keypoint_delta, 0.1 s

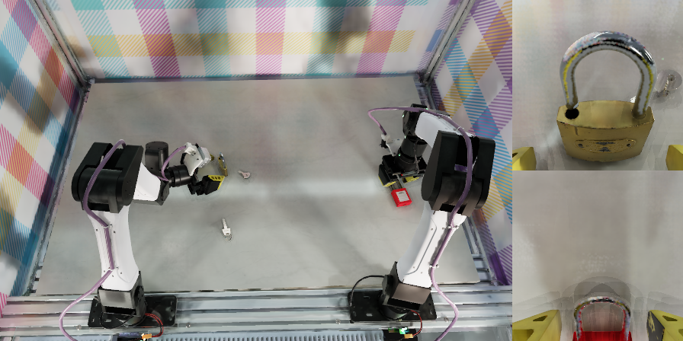R 398 927 519, 1 100 -10, 98 1 20, 46. L -115 925 558, 84 34 42, 45 -1 -89, 69. Camera 948, 0 86 51, 100 0 0

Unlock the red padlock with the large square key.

R500499499494500497503500499 L479462482503499500499493508
